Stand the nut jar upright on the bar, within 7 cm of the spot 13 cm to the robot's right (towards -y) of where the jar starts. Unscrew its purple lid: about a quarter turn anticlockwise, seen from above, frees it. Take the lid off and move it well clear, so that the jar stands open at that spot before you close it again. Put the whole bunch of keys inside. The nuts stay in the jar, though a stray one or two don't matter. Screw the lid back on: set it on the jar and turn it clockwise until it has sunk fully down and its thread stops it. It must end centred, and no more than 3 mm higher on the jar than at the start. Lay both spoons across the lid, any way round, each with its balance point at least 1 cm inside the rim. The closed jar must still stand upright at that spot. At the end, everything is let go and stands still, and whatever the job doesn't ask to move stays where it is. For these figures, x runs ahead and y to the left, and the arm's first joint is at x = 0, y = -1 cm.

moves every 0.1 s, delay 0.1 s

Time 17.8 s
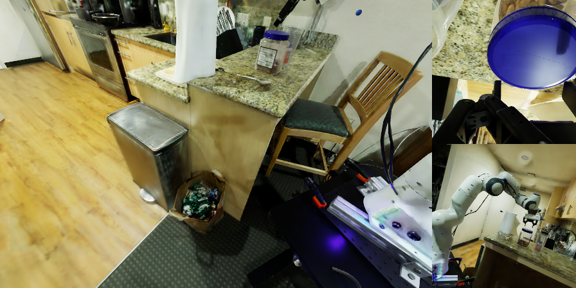C542 R571528484466588533451514414069e640468352

R497492479517510479490
R499493478518510479494
R500494478518510480489
R501494478519510481494
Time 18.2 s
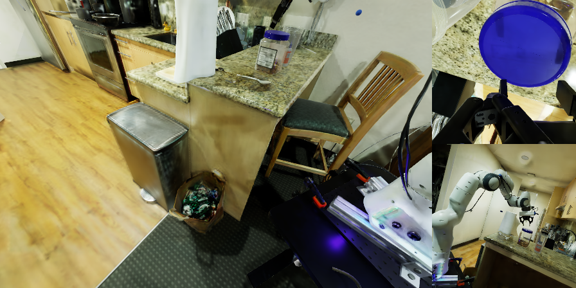C542 R567529479485587547450534420058e634465346

R500494479519510481490
R499494479519510482494
R499494480519510482489
R500494480518511482495
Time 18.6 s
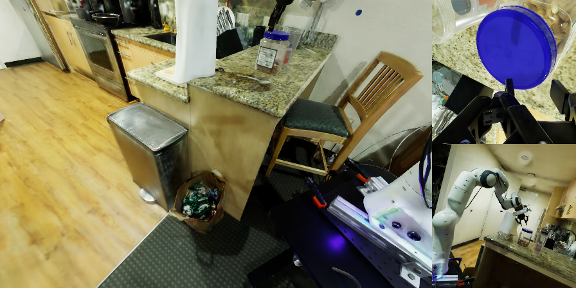C542 R565530474505579561454556431046e630463340

R501493482518511482490
R501492484519511482495
R501493486519511482493
R499495489519510482500
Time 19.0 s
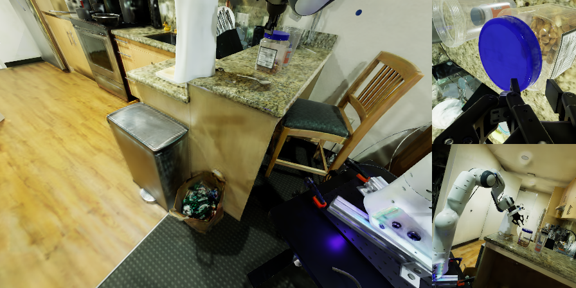C542 R564532468526566571461574445035e626463338

R498499494519509483500
R498502499517508486500
R498502502515507489500
R498501505513506491500
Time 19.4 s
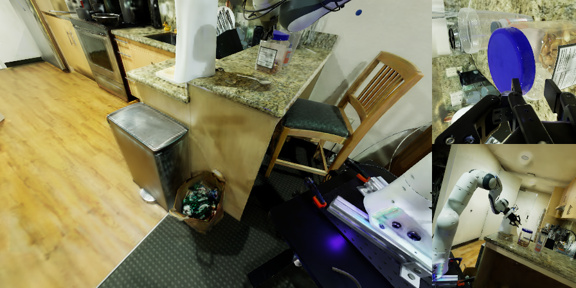C542 R564534465542549577473587459033e622464340

R498498506512506492500
R497497506512505492500
R495496506512505492500
R494494506511504494500
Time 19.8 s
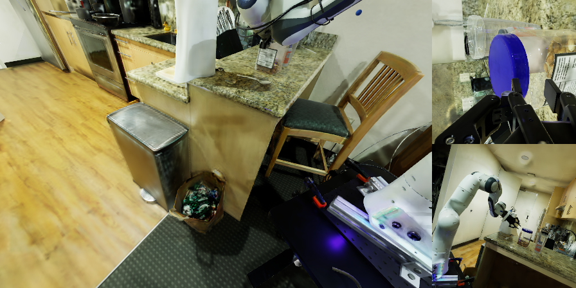C542 R565538464550538578481592467033e619467344

R493492506509503497500
R493489506507502499500
R494487506506502501500
R494485506505502501500
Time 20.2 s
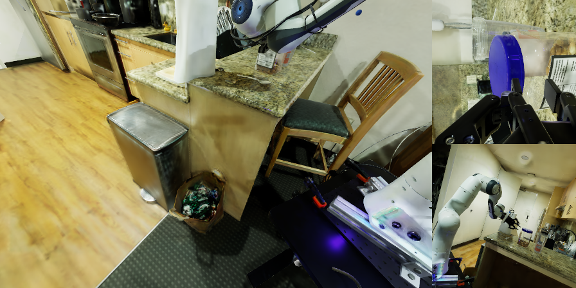C542 R565539464553533579484595471033e617469347

R494486506505502501500
R494489504504501501500
R495495503
R498499502
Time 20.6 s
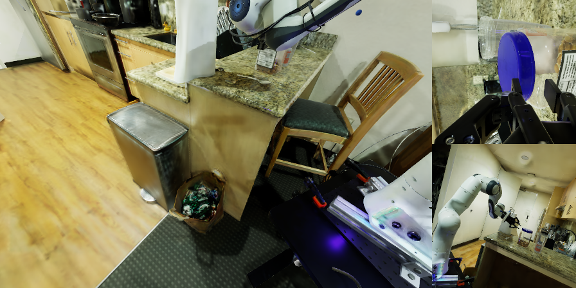C542 R564536466553530579483595475033e616470347

hold
hold
hold
hold
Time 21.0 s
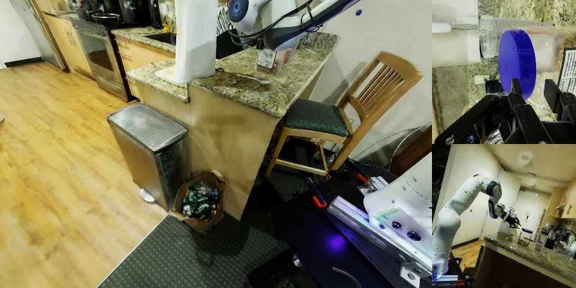C542 R564536466553529579483596476033e616470348

hold
R503499503
R505499507
R506499508
R506500509
R505501510
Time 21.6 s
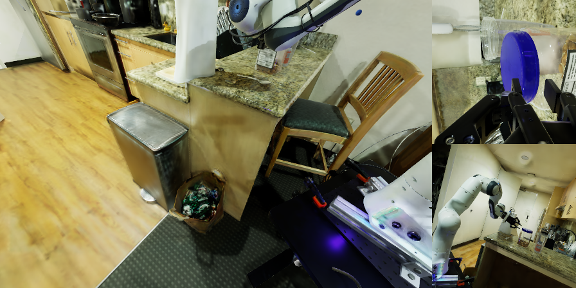C542 R565536467554529579483596477033e616470348

R504502510
R504503511
R503503511
R502503510
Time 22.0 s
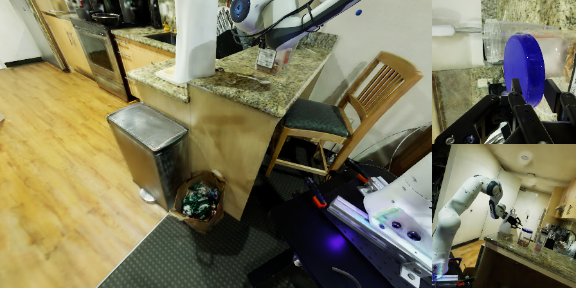C542 R567535469555528579484596478033e616470348

R501503508498498501500
R500503506498498500500
R499503505498498500500
R499504505498498500500
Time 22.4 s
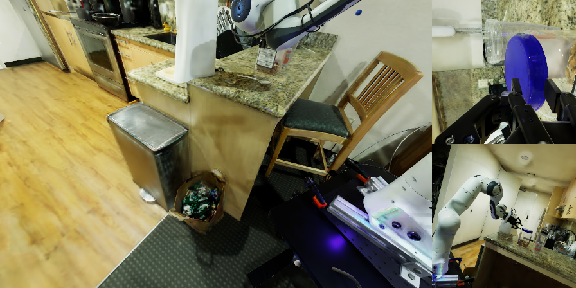C542 R568535470555528579483596478033e616470349

R499503504498498500500
R499503504498498500500
R499501503
hold
hold
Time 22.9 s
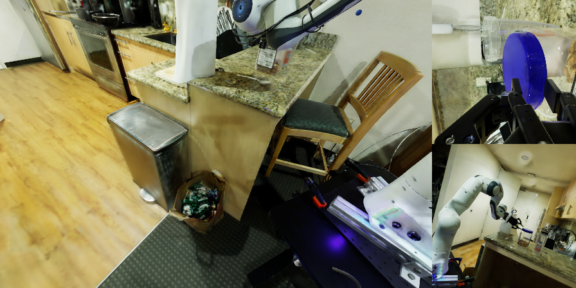C542 R568536471554529579483596476033e617470349

hold
R500503499
R500506499
R500506499
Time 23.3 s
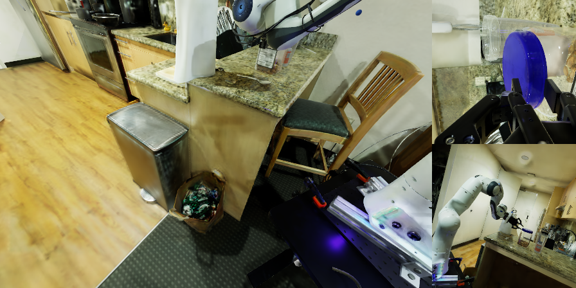C542 R567536472554529579484596476033e617471349

R500505499
R500503499
hold
hold
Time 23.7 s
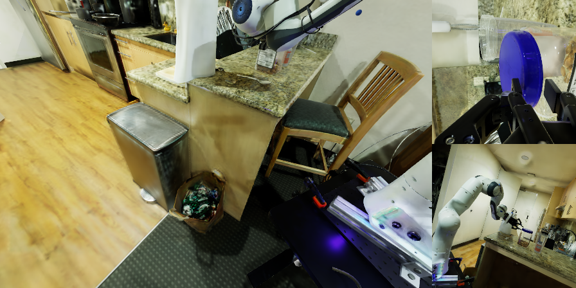C542 R567537472554529579484596475033e617471350

R500500499501500501468
R501500499501500501468
R501501499500500501471
R501501499500500501478
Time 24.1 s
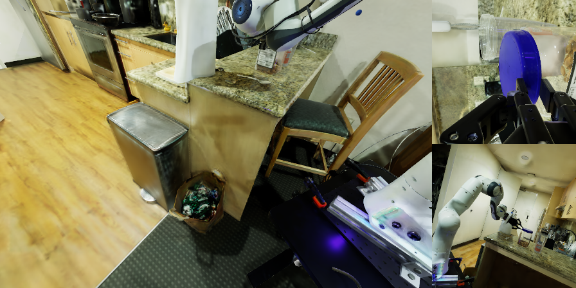C542 R567537472553529579484596475022e617471350

R501501499500500501478
R501501499500500500478
hold
hold
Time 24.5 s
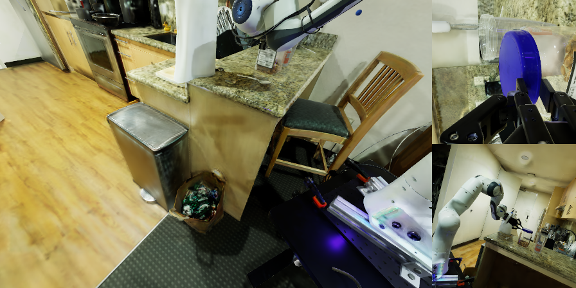C542 R567537472553529579484596476022e617471350

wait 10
R501500499500500500514
R501500499500500500509
R501500499500500501509
hold
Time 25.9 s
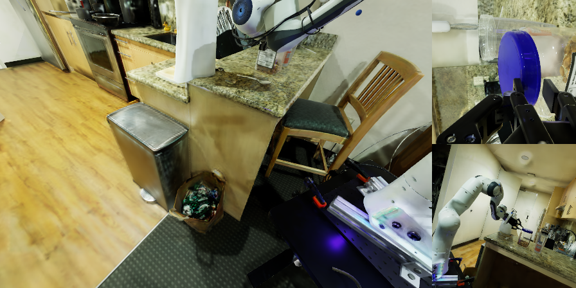C542 R568538471553529579484596475031e617471350

R500496501
R499496500
R499496500
R499497500
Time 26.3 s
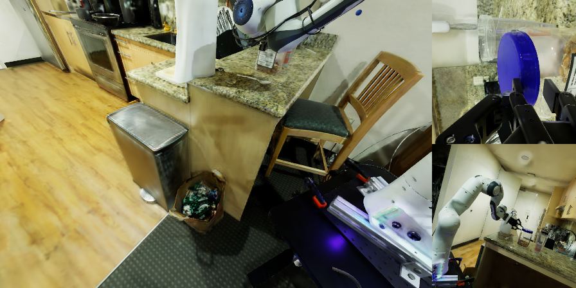C542 R568538471553529579484596476031e617471349

hold
hold
hold
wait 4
R500500501
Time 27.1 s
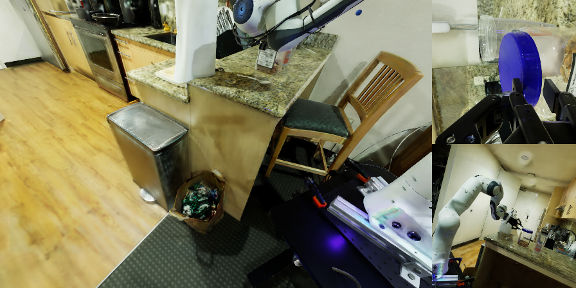C542 R568537471553530579483596476031e617470349

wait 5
R500500502
hold
hold
hold
hold
R499501500500500499470
R499501500500500499470
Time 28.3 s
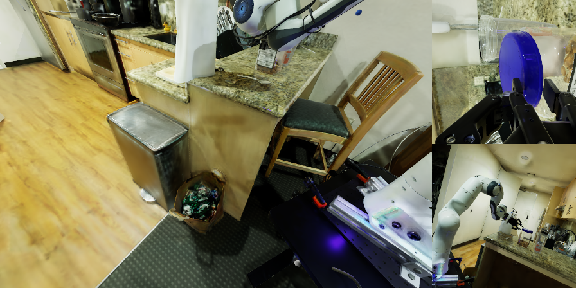C542 R568537472553530579483596476027e617470349

R499501500500500499473
R499501500500500499478
R499501500500500499478
R499501500500500499478
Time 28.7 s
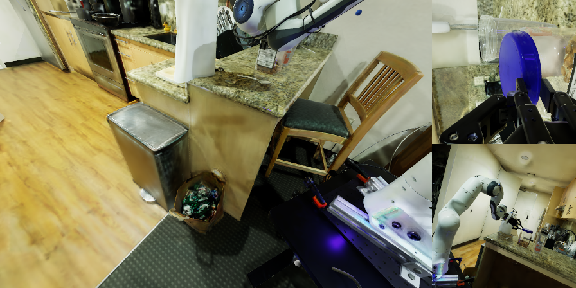C542 R568537472553530579483596476022e617470349

hold
hold
hold
hold
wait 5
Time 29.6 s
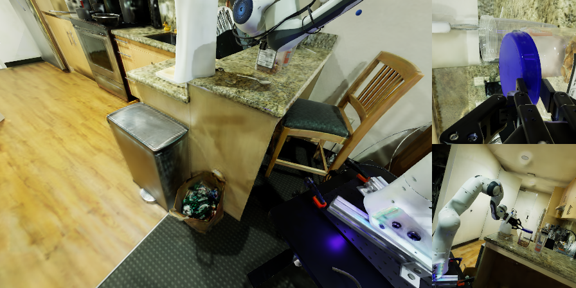C542 R568537471553529579484596476022e617471349

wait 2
R500498500
R499496499
R499492499
R499488499
R500482499
R501477499
R502473498
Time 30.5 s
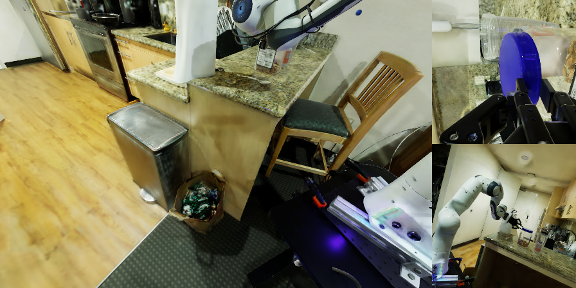C542 R567536472553529580484596476022e617471349

R503471497
R504476495
R504482494
R505488494
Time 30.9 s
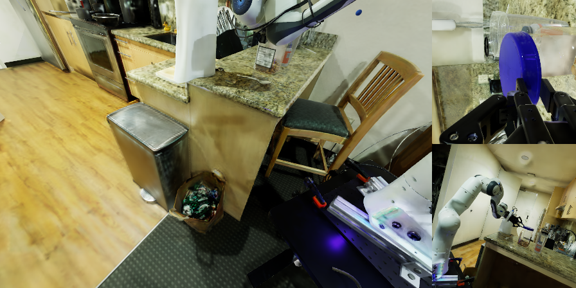C542 R566531473553528580484596476022e617470349

R505491494
R505492494
R505492494
R505492495
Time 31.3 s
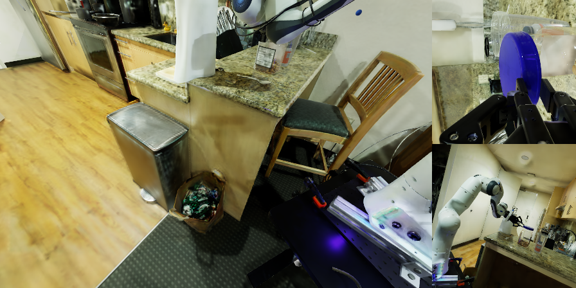C542 R566530472553529580484596476022e617470348

R505493496
R504497497
R504501498
R503503499
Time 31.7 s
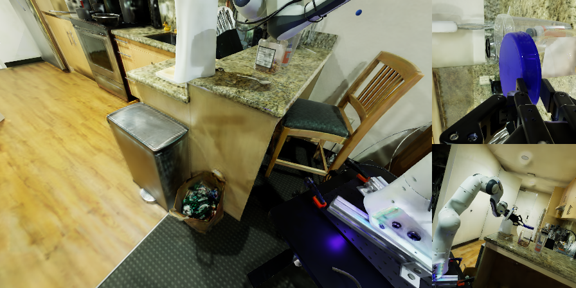C542 R567528471553529579483596476022e617469347

R503503500
R501502500
R500500501
hold
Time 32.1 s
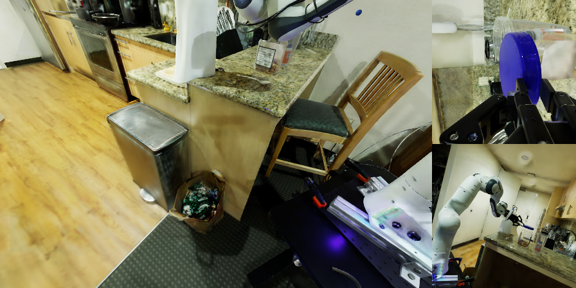C542 R568528471554529579484596475022e618469346

hold
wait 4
R495500486
R490500472
R487500459
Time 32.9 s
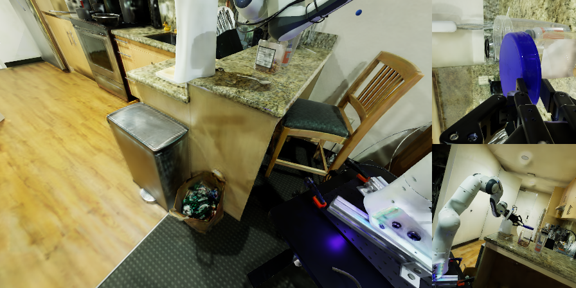C542 R567528470553530580484596475022e618468345

R487499451
R489497447
R490496446501503499490
R491498447501503499490
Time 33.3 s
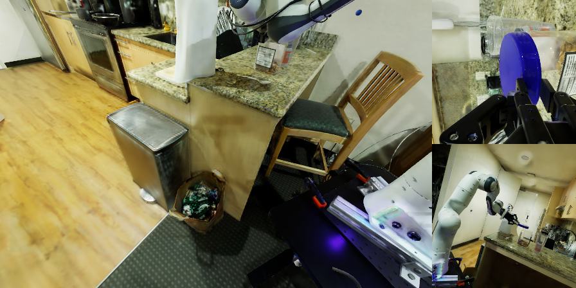C542 R560529456551531580483595474022e617466340

R492499448501503499490
R492500451501503499490
R493505452501503499490
R492510453502503499490
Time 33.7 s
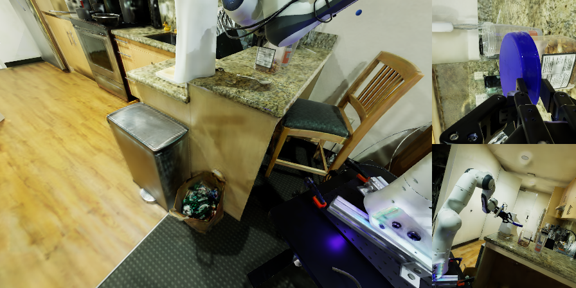C542 R556530444552531580483595474022e616464335

R493513456502503499490
R493518458501503499490
R493523461
R492526463
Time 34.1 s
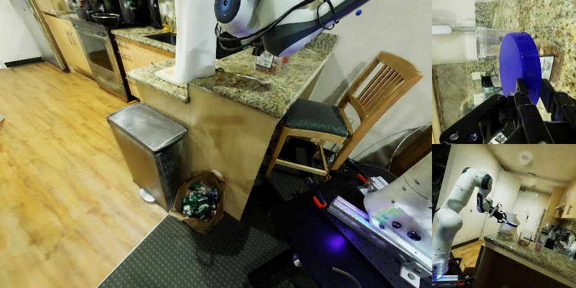C542 R552536430552531580483595474022e614464332

R491529463
R489532463
R488534464
R488534464
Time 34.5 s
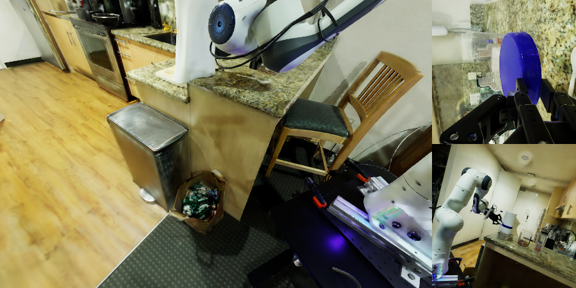C542 R549543421552531580483595474022e612465332

R488534464
R488534464
R488534463
R488534463
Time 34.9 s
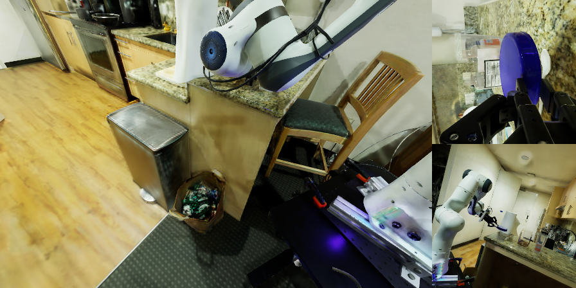C542 R546553411552531580483595474022e607467334

R488533463501503499490
R488533466501503499490
R489530471501503499490
R490526477501503499490
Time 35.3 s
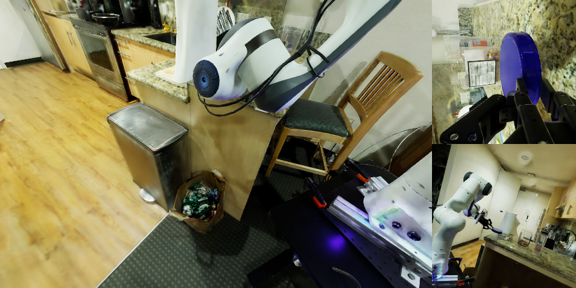C542 R542564399551531580483595474022e601471336

R492523484501503499490
R494520490501504499490
R495517494501504498490
R495512496502504498490
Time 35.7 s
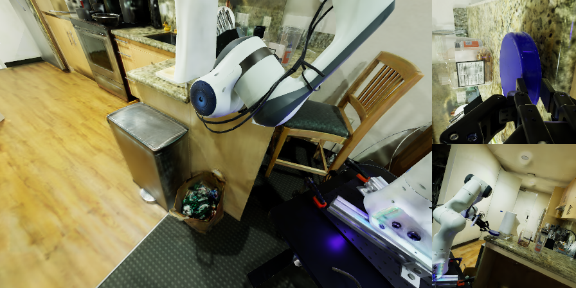C542 R541570396551532580482595474022e598474338

R495509497502503498490
R494508498502503498490
R494508499502502498490
R494509499502502498490
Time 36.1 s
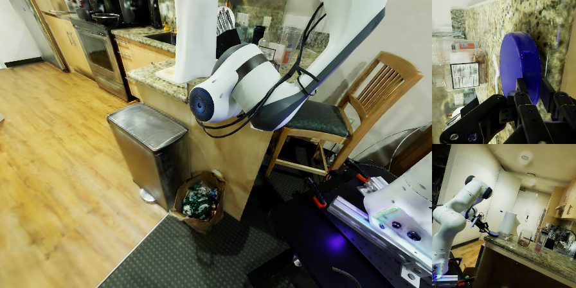C542 R541574395552532579482595473022e597476339

R495509500503502498490
R494507500503502499490
R494507500502502499490
R494506500
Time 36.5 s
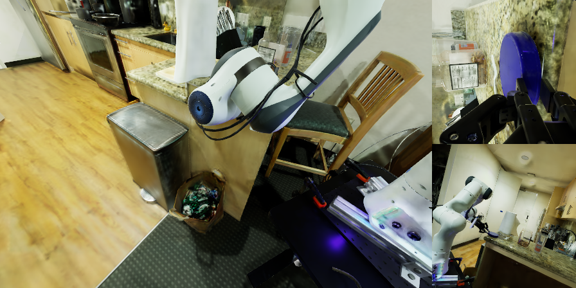C542 R541575395552531579482595474022e596477340

R494506500
R494506500
R494506500
R495506500
R495505499
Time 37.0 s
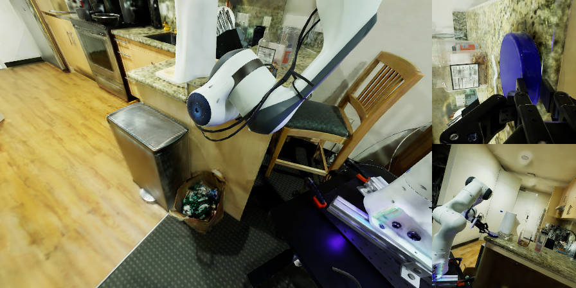C542 R541575395553530579483595475022e595478340

R496504499
R497504499
R497503499
R497503499
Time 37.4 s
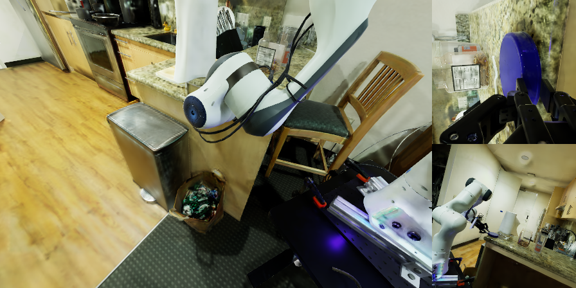C542 R541576395555529579483596477022e593479340

R500503502
R502503506
R504503509
R506503511
R507503513
R508503516
R510503517
R512502517
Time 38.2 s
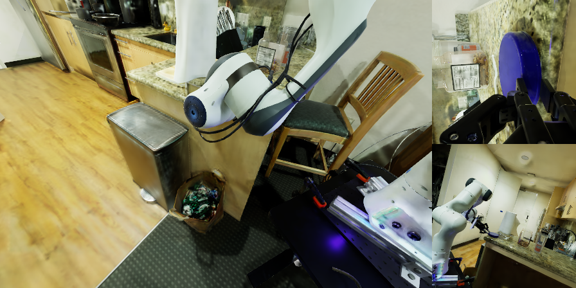C542 R541576397554529579483596477022e593479341

R512502515
R512502515
R512502515
R512502514
R512502514
R512502514
R512502514
R512502513
R514502516
R515502518
R515502518
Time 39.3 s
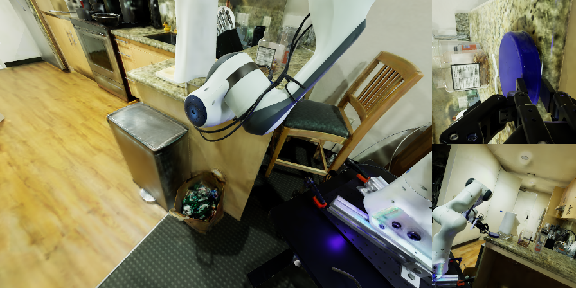C542 R541576398554529579483596477022e593479341

R515502516
R500500500500500500490
hold
hold
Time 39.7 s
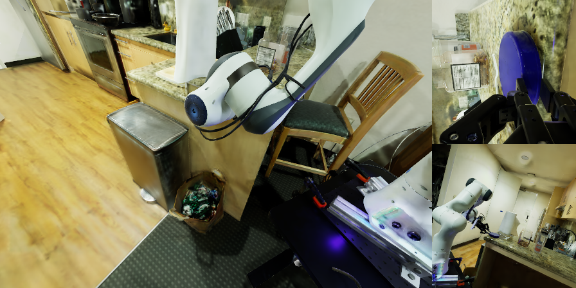C542 R541576398554528579483596477022e593479341

hold
R500501500
R501502501
R501502501500500500514
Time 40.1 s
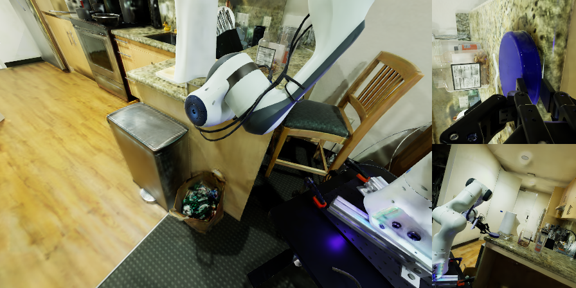C542 R541576398554528579483596477022e593480341

R501502501500500500505
R501502501500500500505
hold
R502500502
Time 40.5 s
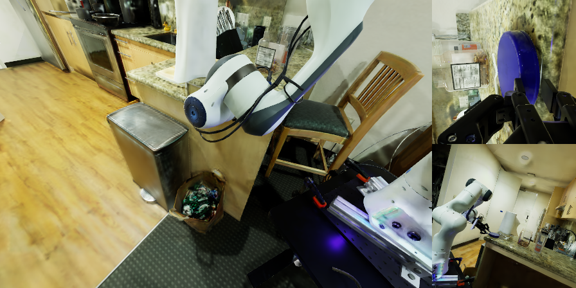C542 R540576398555528579483596478027e592480341

R502500502
R502500502
R502500502
R501500501
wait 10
R496499493499500501505
R491499485499500501505
R489491482497498502506
R489482480494496503500
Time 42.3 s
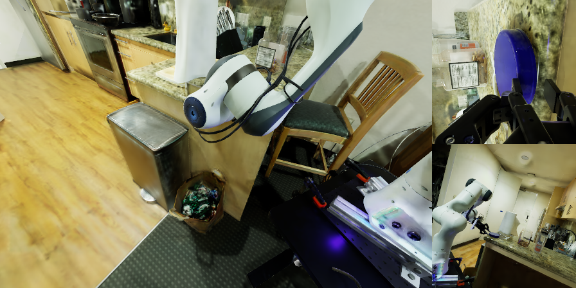C542 R539577397553529579482596477032e593479340

R492469485489492505500
R497454491486488507500
R503449503484486508500
R509449512484484507500
